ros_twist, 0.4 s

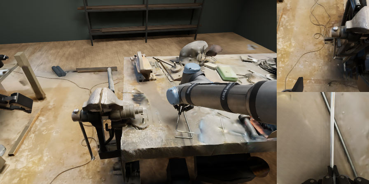R 600 -298 40, 2 1 -100, -50 -86 -2, 6. L 378 368 387, 49 1 -87, -3 -100 -2, 88. Camera 5 60 712, 77 -13 -62, -17 -99 0

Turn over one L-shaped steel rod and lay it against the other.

right_twist: {linear: {x: -0.122, y: -0.079, z: 0.251}, angular: {x: 0.32, y: -0.65, z: -0.80}}
right_gripper: {position: 0.000}
left_twist: {linear: {x: 0.000, y: 0.000, z: 0.000}, angular: {x: 0.00, y: 0.00, z: 0.00}}
left_gripper: {position: 0.088}
